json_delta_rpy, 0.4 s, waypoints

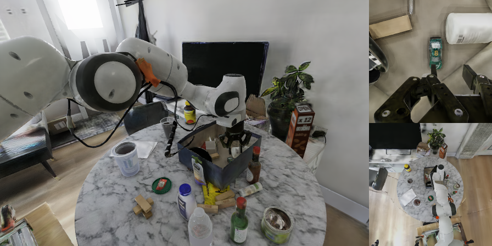R 769 -162 88, 3 -6 -100, 63 -77 7, 46. Camera 158 -406 587, 66 58 -47, 62 -78 -8

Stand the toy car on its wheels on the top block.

{"arm": {"position": {"x": -2.6, "y": 14.6, "z": -8.9}, "rotation": {"roll": 1.6, "pitch": 0.9, "yaw": 1.1}, "grip": 0.51}}
